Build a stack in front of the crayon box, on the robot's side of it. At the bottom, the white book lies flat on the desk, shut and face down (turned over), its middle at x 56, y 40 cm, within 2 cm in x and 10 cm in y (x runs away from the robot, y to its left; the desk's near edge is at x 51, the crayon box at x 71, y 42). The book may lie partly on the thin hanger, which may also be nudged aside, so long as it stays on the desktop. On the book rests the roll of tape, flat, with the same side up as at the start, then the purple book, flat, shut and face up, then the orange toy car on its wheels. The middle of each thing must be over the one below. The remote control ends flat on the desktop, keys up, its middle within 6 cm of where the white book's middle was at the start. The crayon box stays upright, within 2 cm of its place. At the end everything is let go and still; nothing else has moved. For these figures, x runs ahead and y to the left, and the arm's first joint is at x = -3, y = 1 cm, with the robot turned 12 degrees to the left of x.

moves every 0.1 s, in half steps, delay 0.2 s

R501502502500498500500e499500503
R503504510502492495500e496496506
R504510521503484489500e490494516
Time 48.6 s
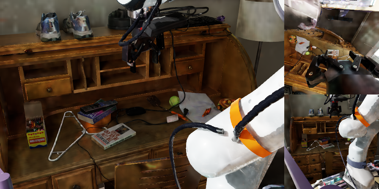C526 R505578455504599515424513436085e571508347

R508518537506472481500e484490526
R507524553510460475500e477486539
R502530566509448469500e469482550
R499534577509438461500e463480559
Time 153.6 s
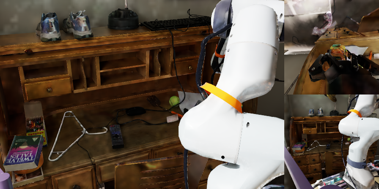C526 R616653543507597525404513477060e576533430

R485472492507496501490
R486476491
R490486489
R495494491
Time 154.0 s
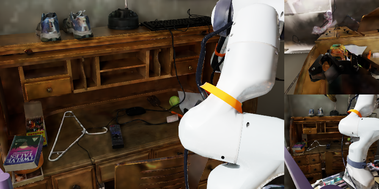C526 R615650543506596528404513476060e576531429

R497502495
R500506500
R502506504
R503504505
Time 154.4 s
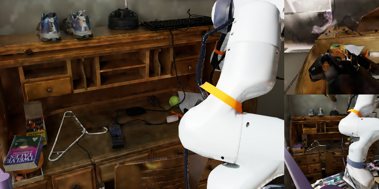C526 R614648542506596528404513475060e576529427

R503502505
R501502506
R501502506
R501502506
R501502506
R501502506
R489502510e496504506
R452500520500492500490e484502508
R396498533500484500490e463500512
R327494544499472498490e440496515
R259490547499462498490e417492513
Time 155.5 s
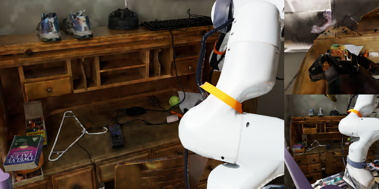C526 R611648542505596529404513474060e574529427

R203486538499452498490e398488507
R280486518499464498490e421488500
R258480498498460496490e414482490
R227476472498454496490e406478479
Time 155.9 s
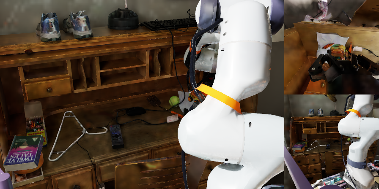C526 R574648550498596529412512455060e564529430

R295478468498464496490e427478477
R239476438498456496490e411474467
R200474402498448496490e399470453
R275480411497460495490e424472458
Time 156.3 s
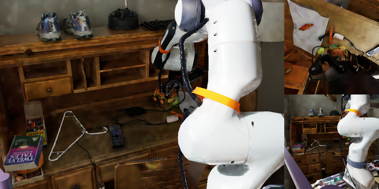C526 R529646550491595529425512435060e548528429

R237476377497452495490e415470445
R220474340499446494490e413468432
R301478371499458494490e438472444
R279476332499452494490e433470431
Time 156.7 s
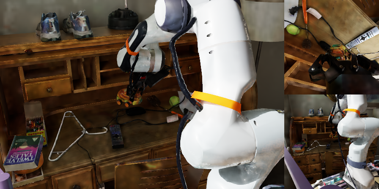C526 R484644535483595525445512417060e535526424

R277476302499448494490e436470423
R346480345499460494490e456474437
R334478313501456493490e454474427
R343478295501454493490e458472423
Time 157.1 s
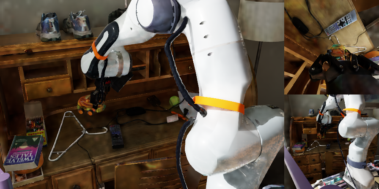C526 R450642514478595521465512407059e525525417

R342476271501450493490e461472415
R395482327501462493490e475476434
R418482335501466493490e483476437
R445484357501470493490e492478446
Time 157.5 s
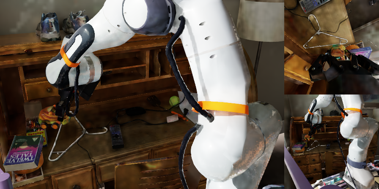C526 R420639483473595515489513401059e516523407

R459484373503474492490e497480450
R476486400503480492490e501480459
R498488440504488494490e506484472
R519492477503494492490
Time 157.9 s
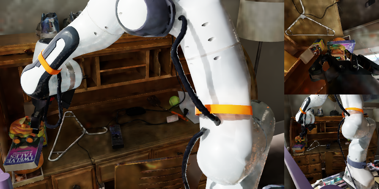C526 R404638459471595511506513401059e512521400

R530494498503498492490
R530494502503500492490
R530494501502498495490
R529494499502498495490
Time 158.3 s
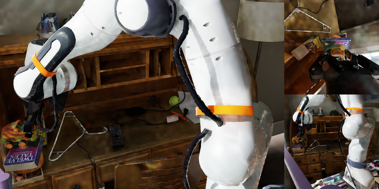C526 R403637456471595510507513401059e512521398

R524494499502498495490
R517494498
R508496498
hold
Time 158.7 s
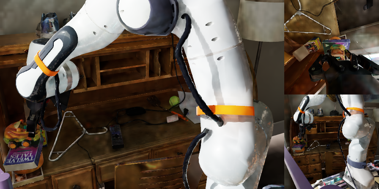C526 R406637456472596510509513401059e513520398

hold
R497504499
R496502500
R496502500
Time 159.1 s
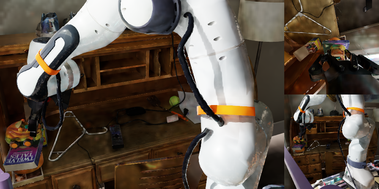C526 R407636456473596511509513401059e514519397

R496502500
R496502500
R496502500
R496502500
R496502500
R490520512500504500490
R487538522500506500490
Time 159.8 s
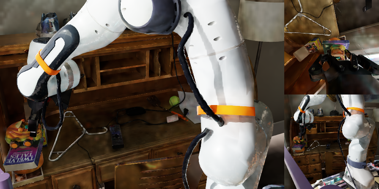C526 R407636456473596511509513401059e514519397

R486552525500506500490
R482558527
R481556523
R480552517
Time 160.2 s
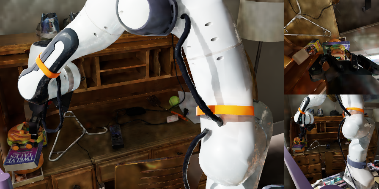C526 R408642457475596510506512401059e512521399

R480534515
R482518514
R484506513
R484500513
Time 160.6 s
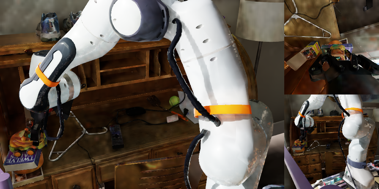C526 R407648458475596510506512401059e509524400

R488502511
R492504506
R497506504501502502526
R500504500500502500526
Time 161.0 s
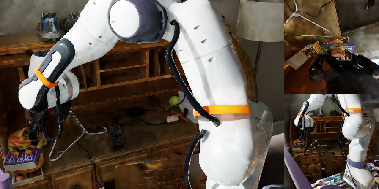C526 R405648459474596511506513401059e508525401

R502502499500502500526
R501500497500500500519
R503500496500500500510
hold
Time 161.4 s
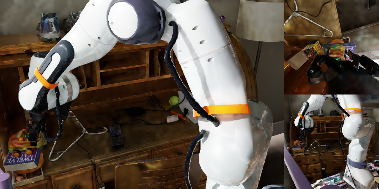C526 R405648459473596512505513401078e508526401

R504500498
R504500498
R504500498
R504500498
R504500498
R504500498
R504500498
R509478495
R514456493
R521436489
R528422485
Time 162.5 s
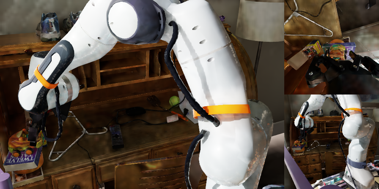C526 R405647460473596512505514401085e508525401

R536416482
R539416480
R541418479
R541420479
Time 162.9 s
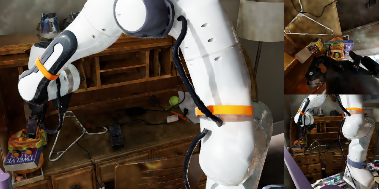C526 R406638459472595513505515401085e512521398

R533444481
R526466485
R520486487
R517496489
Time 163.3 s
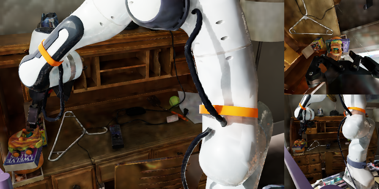C526 R409628458472595513505515401085e518516395

R513498491
R512496494
R511492495
R507492496
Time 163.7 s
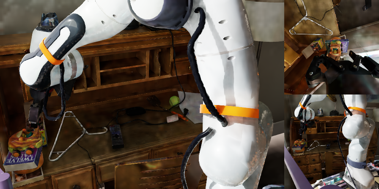C526 R410628457473595512505514401085e519515394

R505494497
R504498498
hold
hold
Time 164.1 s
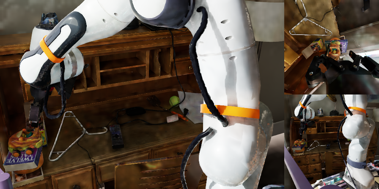C526 R411626456473596512505514401085e520515394

hold
hold
hold
hold
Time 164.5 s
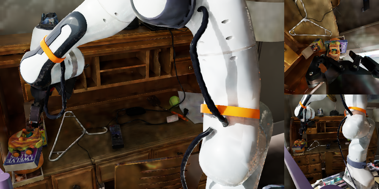C526 R412627456474596512505513401085e520514393

hold
hold
hold
hold
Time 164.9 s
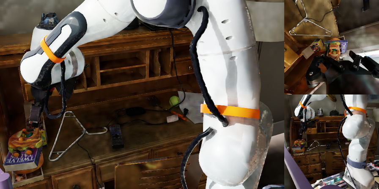C526 R412627456474596512505513401085e520514393

hold
hold
hold
hold
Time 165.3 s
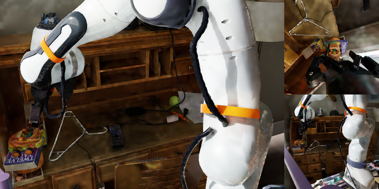C526 R412627456474596512505513401085e520514393

hold
hold
hold
hold
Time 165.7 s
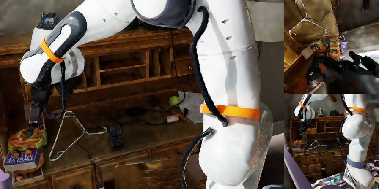C526 R412627456474596512505513401085e520514393

done
